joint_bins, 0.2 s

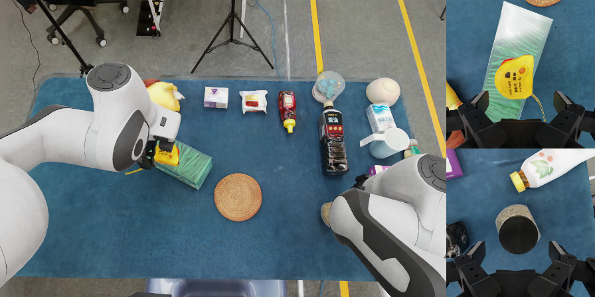R joints -20 -7 6 -155 -2 147 45, 387 -350 137, -2 -3 -100, -98 21 1, 85. L joints -4 3 -3 -135 0 138 46, 503 191 181, 0 -1 -100, -99 12 0, 85. Camera 258 -5 857, 36 2 -93, 7 -100 1

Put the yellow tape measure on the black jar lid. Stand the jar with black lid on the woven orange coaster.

128 129 126 129 130 128 124 255 128 130 128 130 128 128 128 255
